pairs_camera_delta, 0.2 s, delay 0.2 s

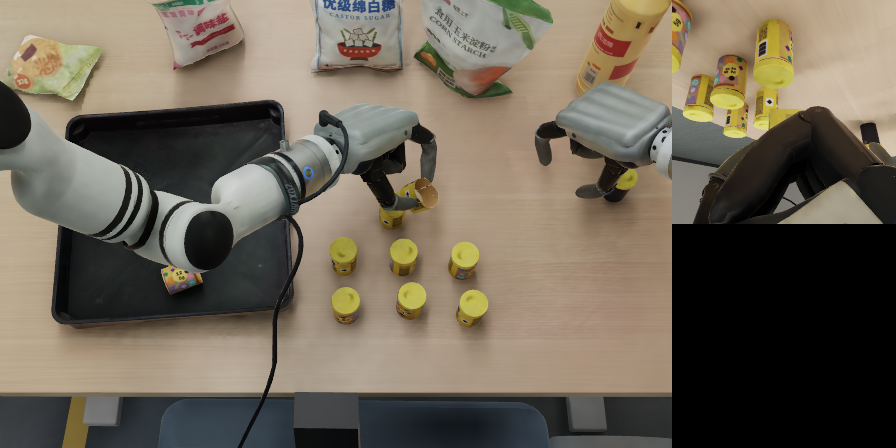R 266 -58 885, -33 59 74, -67 -70 25, 44, tips -21 90 126, -35 126 145, -32 75 86, -48 77 74, -62 75 62. L 93 -38 853, 63 60 49, 51 -80 32, 26, tips 2 95 119, 20 121 143, 21 76 82, 37 80 72, 54 79 61. Camera 867, -3 -39 -92

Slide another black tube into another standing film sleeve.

R: position x=+43 y=-5 z=+1 rotation rx=+0.3 ry=+3.0 rz=+6.4 grip=+7 thumb thumb_x=+0 thumb_y=+1 thumb_z=-1 index index_x=+0 index_y=+0 index_z=+0 little little_x=+0 little_y=+0 little_z=+0 | L: position x=+20 y=+6 z=+14 rotation rx=+0.2 ry=+0.2 rz=+0.3 grip=-2 ring ring_x=+0 ring_y=+0 ring_z=+0
